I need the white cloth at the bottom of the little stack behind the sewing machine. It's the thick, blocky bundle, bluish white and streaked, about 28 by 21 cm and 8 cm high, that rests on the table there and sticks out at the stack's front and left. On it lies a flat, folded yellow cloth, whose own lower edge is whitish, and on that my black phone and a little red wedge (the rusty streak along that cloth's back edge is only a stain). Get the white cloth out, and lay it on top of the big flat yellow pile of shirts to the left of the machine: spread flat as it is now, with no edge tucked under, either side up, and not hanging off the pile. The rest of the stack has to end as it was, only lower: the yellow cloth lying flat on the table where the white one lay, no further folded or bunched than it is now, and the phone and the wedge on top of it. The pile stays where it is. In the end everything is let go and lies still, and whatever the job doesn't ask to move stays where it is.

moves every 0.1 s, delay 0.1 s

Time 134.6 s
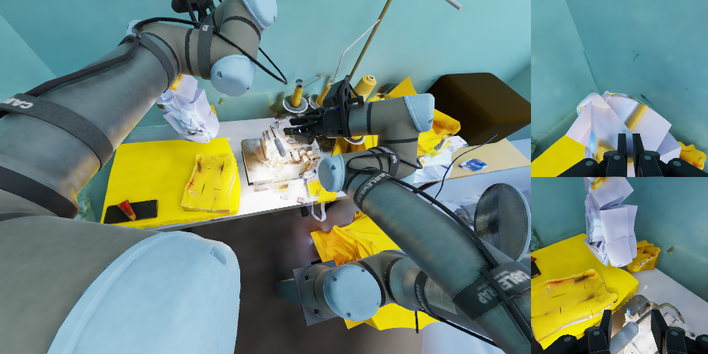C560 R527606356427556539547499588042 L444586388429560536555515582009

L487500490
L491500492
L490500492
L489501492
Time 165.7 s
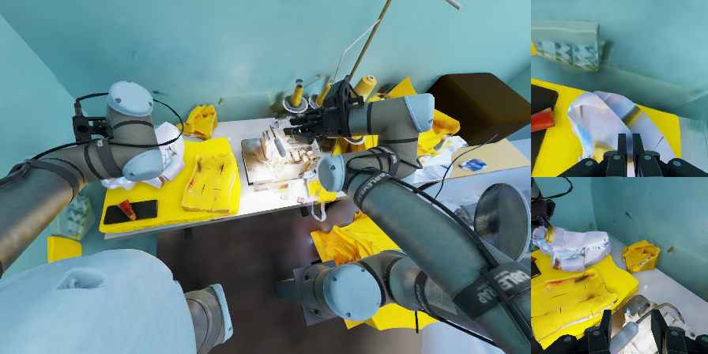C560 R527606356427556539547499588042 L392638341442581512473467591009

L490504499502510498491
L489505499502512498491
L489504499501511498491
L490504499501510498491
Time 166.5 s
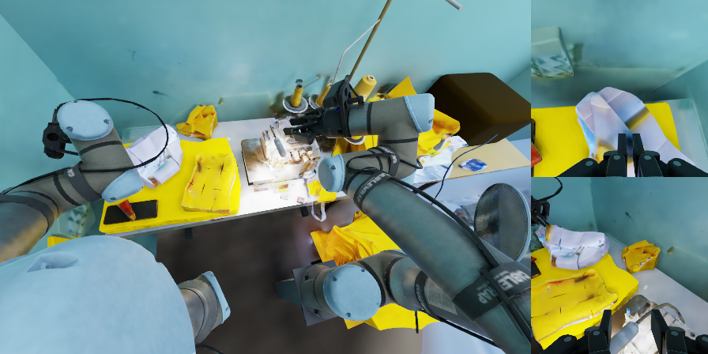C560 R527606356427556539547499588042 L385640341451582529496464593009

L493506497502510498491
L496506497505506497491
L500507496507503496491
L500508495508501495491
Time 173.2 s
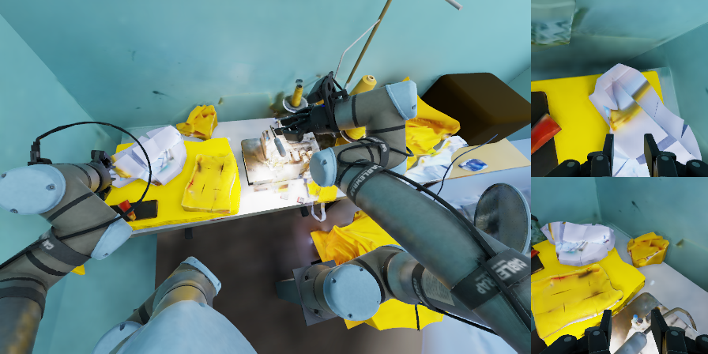C560 R520609357430564533545502589042 L396640327472578555502443582033

R487505503497498496500 L516499495496502500505
R487506503497498496500 L515498495497502500505
R487505503497498496500 L516499495497503499500
R487506503497498497500 L515498495497503499500
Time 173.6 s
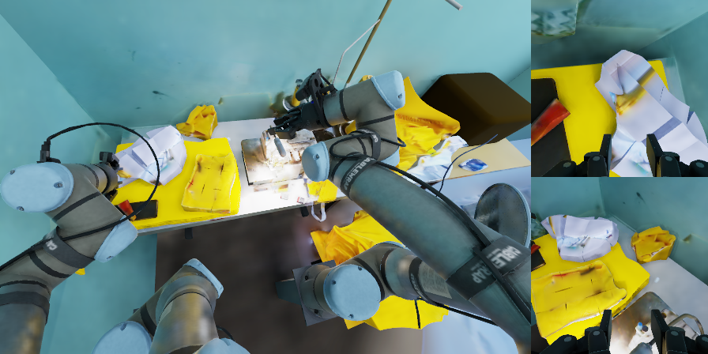C560 R515611358433568529542503591042 L401639325474581553505447584038

R487505503497499496500 L517499495496502499500
R487506503497499496500 L516498495496502500500
R487505504497498496500 L516498495497502500500
R487505504497498497500 L515497495497502500500
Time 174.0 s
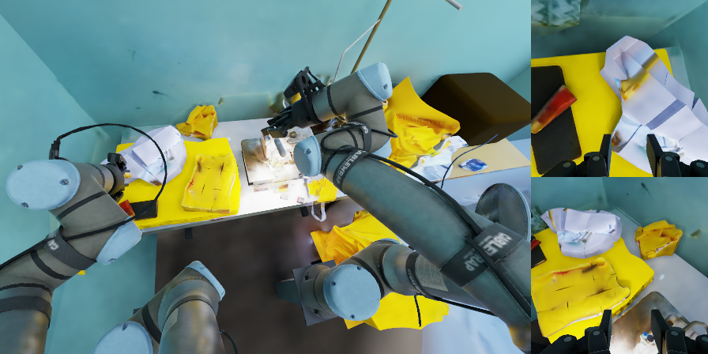C560 R510613359436572525541505591042 L407639323476584549507451587038

R487505504497498497500 L515498495497502500505
R487505503497499496500 L515499495497502500505
R487506503497498496500 L516500495497502500505
R487506503496498496500 L516501495497502500500
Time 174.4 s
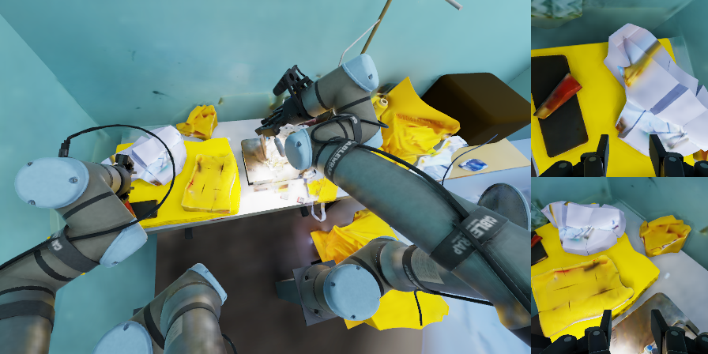C560 R506615361439576521539506592042 L413639321477585547509454588043

R487506504496498496500 L516500496496503499500
R487505504497499496500 L516500496497503499500
R487505503497499496500 L516500496497502500500
R488505503497498497500 L514500496497502500500
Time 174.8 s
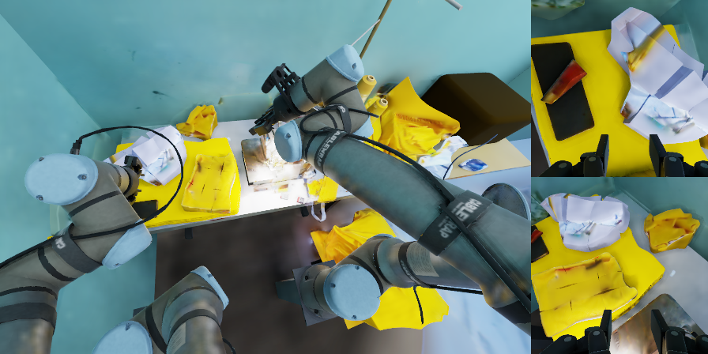C560 R501617362442580516538508592042 L419639320479587544511457590043

R488506503497498497500 L514502495497502500500
R489507503497498497500 L514502496497502500500
R488508503497499496500 L516504496
R489508503497498496500 L517505496497501499500
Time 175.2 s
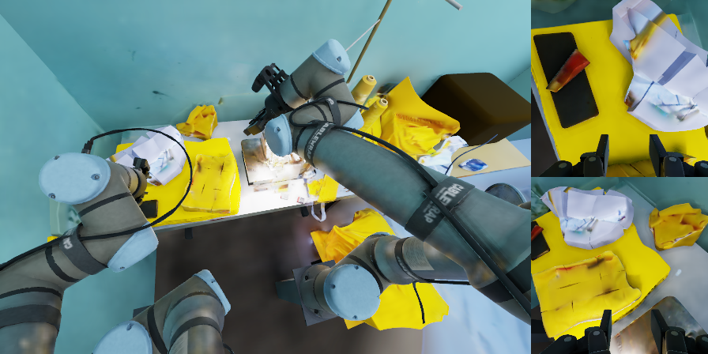C560 R497619363445583512536511593042 L424640318480589541513461591043

R489508503497498496500 L516504496
R489507503497498496500 L516504496497502499500
R488507504497499496500 L515504497
R489507503497499497500 L514504497497502500500
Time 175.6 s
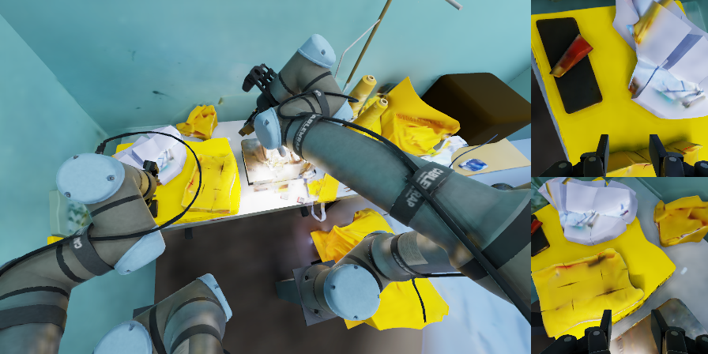C560 R493622364449586507534512593042 L430642317482590539515463592043

R491508503497499497500 L514504497498501500505
R492509503498498497500 L514506497498502500500
R492510503498498497500 L515506497498501500500
R492510503498499498500 L515507497498501500500
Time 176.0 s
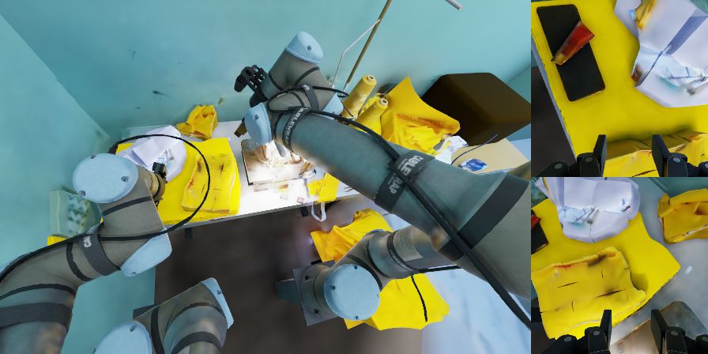C560 R490625365452588504533514593042 L435644316483591537516466592048

R492510503497499498500 L516507497497501499500
R492510503498499497500 L515507498
R492510503498498497500 L515507497497502500500
R492509503498499497500 L514506497
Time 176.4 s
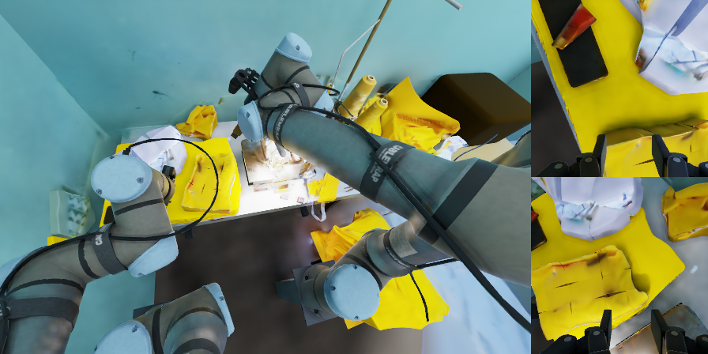C560 R487629366455589501532515593042 L440646315484592535517468593048

R493510503498499498500 L515507497498502500500
R493511502498499498500 L515506497498501499500
R494513502498499498500 L515507497497502499500
R494512503498499498500 L515507497
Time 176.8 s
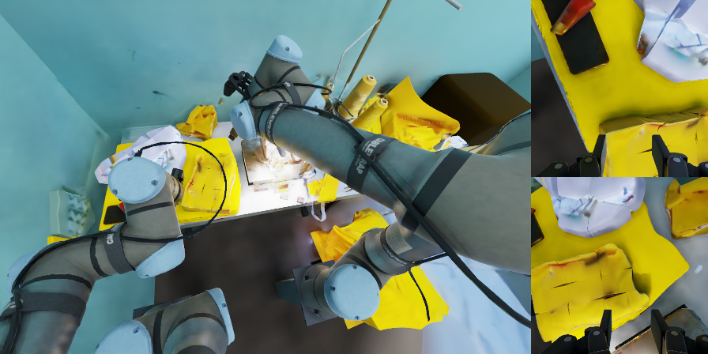C560 R484633367458591498531517593042 L446649314485594532519471594048

R495513503498499498500 L515507498498501500500
R495512503498499498500 L515506498498501500500
R494513503498499497500 L515507497497502500500
R494512503498499497500 L515506497
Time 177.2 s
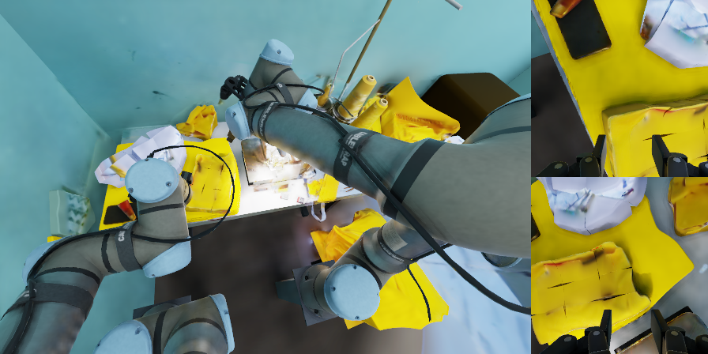C560 R482637368460592495531519593042 L451651313486594530521474594048

R495513503498499498500 L515506497498501500500
R495513503498499498500 L515506497498501500500
R495513503 L515507497
R495512503498499497500 L515506498498502499500
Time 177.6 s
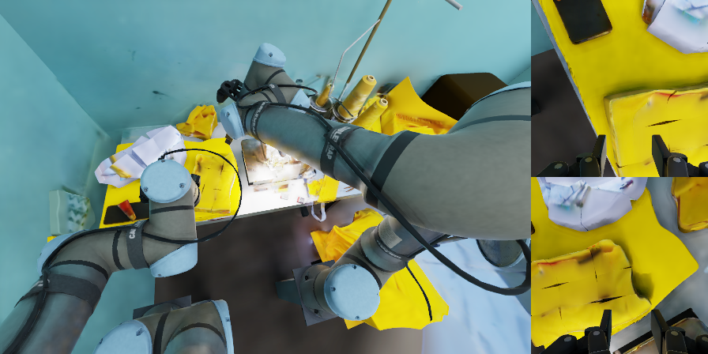C560 R480642369463593492530520593042 L457654312486595527522476594048

R495513502498499498500 L514506498
R495513502498498497500 L515507497497502499500
R496513502 L514506498
R496511503499499498500 L513506498498501500500
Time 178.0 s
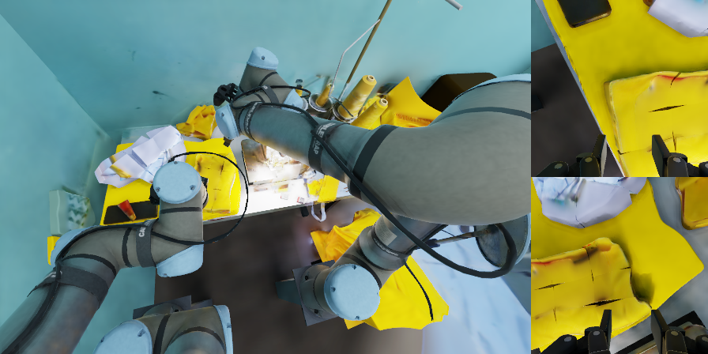C560 R479646370466593490529521593042 L462656311488596525524478595048

R497509502 L509504499
R497509502498499498500 L505502499
R497509502
R496509502498499498500
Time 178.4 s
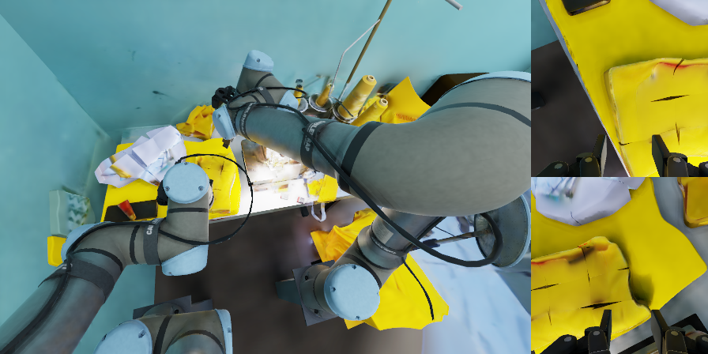C560 R478650371468594488529522593042 L464657310488596525524479595048

R496508501
R497508502499499498500
R498507502
R498507502
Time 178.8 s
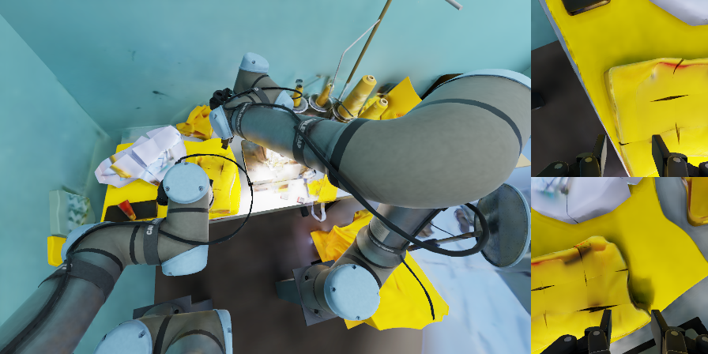C560 R477652371469594487529522593042 L464657310488596525524479595048

R498506501499500499500
R497506501
R498505501
R498504501499500499500
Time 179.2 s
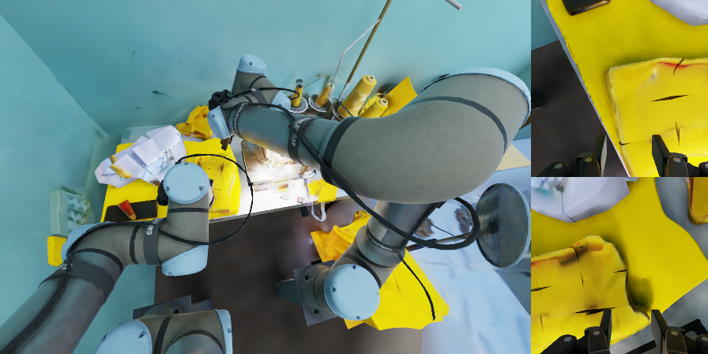C560 R476654371470594486529523593042 L464657310488596525524479595048

R499503501
R499503500
R499504500
R499504500
